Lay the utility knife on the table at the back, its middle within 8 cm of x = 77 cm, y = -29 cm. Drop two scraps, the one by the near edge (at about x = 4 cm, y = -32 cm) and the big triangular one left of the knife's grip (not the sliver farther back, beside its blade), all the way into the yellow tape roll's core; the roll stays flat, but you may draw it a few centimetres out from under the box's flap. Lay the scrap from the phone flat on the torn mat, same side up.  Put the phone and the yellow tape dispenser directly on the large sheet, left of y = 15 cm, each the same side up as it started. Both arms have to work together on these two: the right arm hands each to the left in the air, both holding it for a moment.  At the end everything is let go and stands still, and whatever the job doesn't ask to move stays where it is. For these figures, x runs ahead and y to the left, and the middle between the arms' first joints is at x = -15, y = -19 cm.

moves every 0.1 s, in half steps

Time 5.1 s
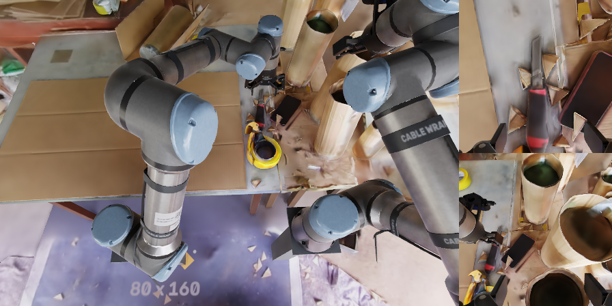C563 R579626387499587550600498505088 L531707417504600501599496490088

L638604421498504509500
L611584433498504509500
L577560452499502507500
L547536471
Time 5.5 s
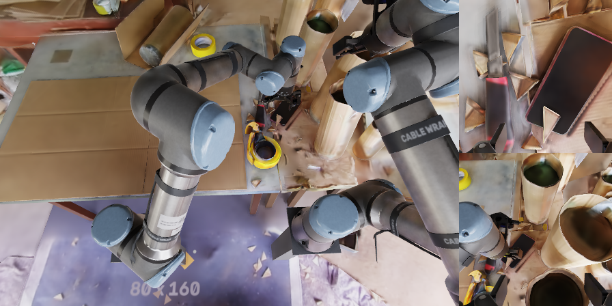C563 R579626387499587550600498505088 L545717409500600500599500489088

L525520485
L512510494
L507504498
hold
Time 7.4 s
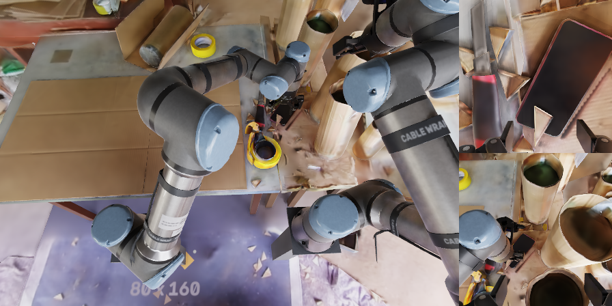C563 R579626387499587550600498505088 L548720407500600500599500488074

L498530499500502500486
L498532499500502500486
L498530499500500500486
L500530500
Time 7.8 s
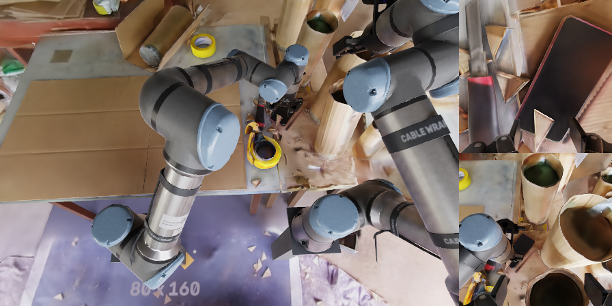C563 R579626387499587550600498505088 L547723407500600500599500488060

L501526498
L501524498
L501520498
L500518497
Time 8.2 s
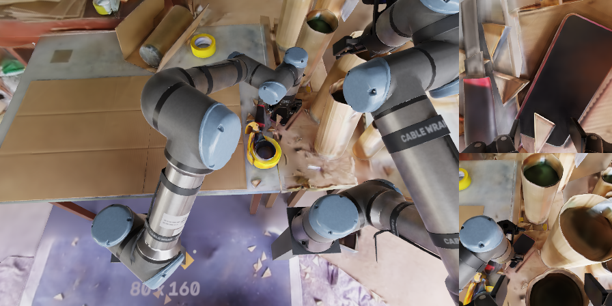C563 R579626387499587550600498505088 L548725408500600500599500488060

L500516497
L500512497
L501510498499500502460
L501508498499500502460
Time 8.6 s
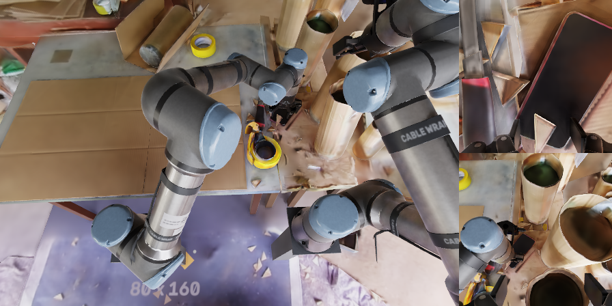C563 R579626387499587550600498505088 L547726407500600500599500488060

L500508500499500502460
L500504500
L500502500500500500460
L500502500500500500468
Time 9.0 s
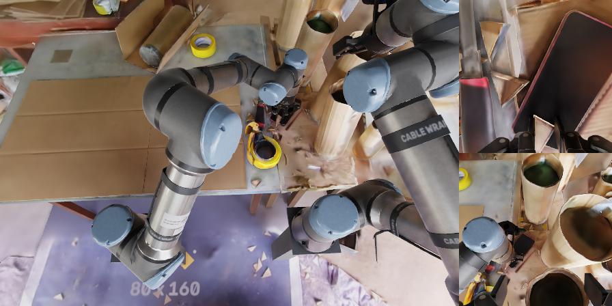C563 R579626387499587550600498505088 L548727407500600500599500488025

L498502499500500500475
L500502500500500500475
L500502500500500500475
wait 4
L498490499
L498480499
L498470499
L498462499
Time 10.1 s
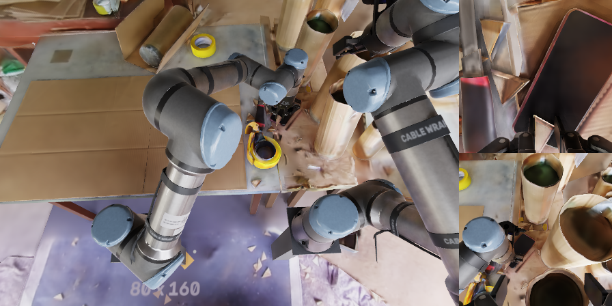C563 R579626387499587550600498505088 L547726407499600499599501488025

L502462501
L502470501
L502478501
L502484501
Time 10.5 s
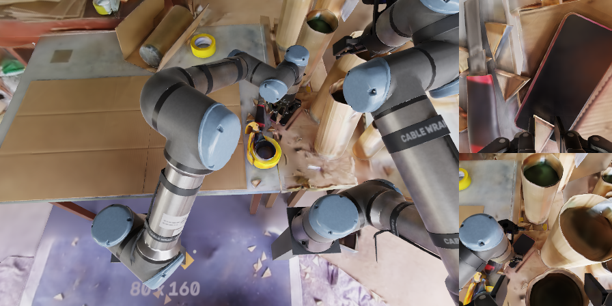C563 R579626387499587550600498505088 L547723407499600499599501488025

L502488501
L500490503
L500492503
L502494501
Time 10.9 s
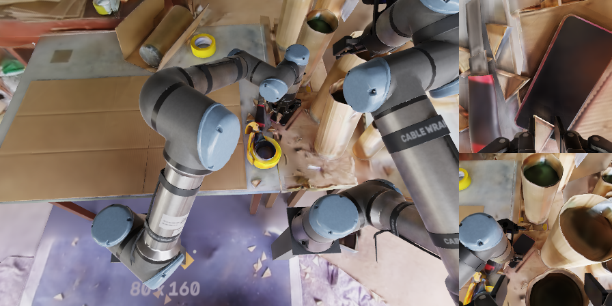C563 R579626387499587550600498505088 L547722407500600500599500488025

L502496501
hold
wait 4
L512508463
L531520394
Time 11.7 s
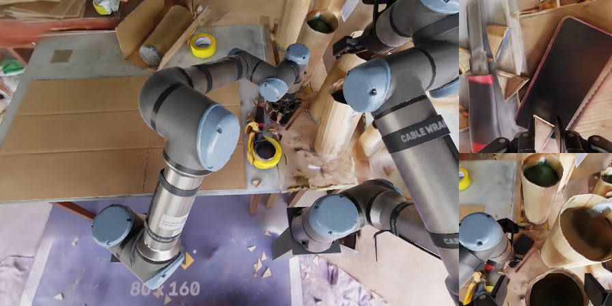C563 R579626387499587550600498505088 L548722406500600500599500488025

L540526358
L535522374
L523516408
L513510446
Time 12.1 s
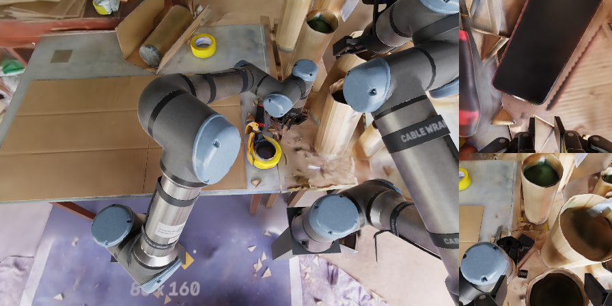C563 R579626387499587550600498505088 L552725392500600500599500488025

L507506472
L503504487
L501502493
hold
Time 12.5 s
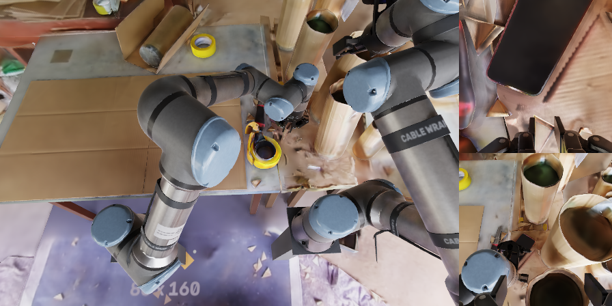C563 R579626387499587550600498505088 L553725390500600500599500488025

hold
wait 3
L499510502
L499518502
L499528502
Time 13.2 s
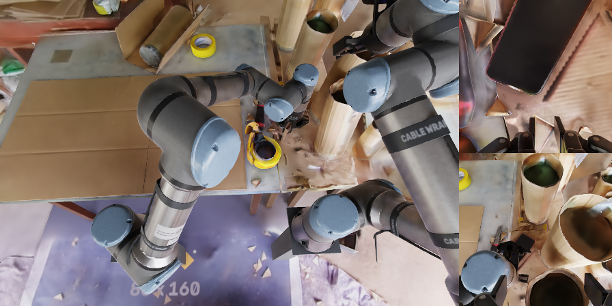C563 R579626387499587550600498505088 L553725389500600500599500488025

L499536502
L499532502
L499528502
L500524500
